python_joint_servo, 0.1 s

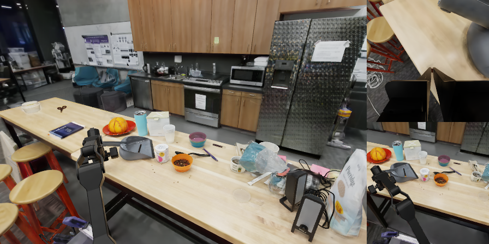R joints 52 142 123 -38 0 0, 377 481 39, 35 44 -83, 78 -62 0, 3. Camera -137 -335 660, 80 43 -42, 46 -89 -3
arm.servo_j([0.907, 2.470, 2.146, -0.660, 0.005, 0.002])
arm.gripper.move(0.003)

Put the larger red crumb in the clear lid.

arm.servo_j([0.908, 2.462, 2.149, -0.670, 0.005, 0.003])
arm.gripper.move(0.000)
